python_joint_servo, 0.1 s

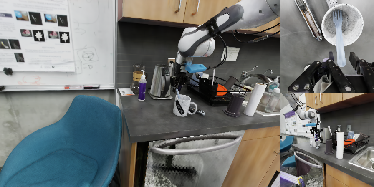R joints -4 11 -1 -114 1 130 -5, 608 -52 132, 6 0 -100, 1 100 0, 41. Camera 109 584 408, 75 -55 -38, -57 -82 7
arm.servo_j([-0.066, 0.190, -0.023, -1.995, 0.019, 2.263, -0.094])
arm.gripper.move(0.041)

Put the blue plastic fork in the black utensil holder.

arm.servo_j([-0.067, 0.200, -0.023, -1.992, 0.023, 2.274, -0.092])
arm.gripper.move(0.040)
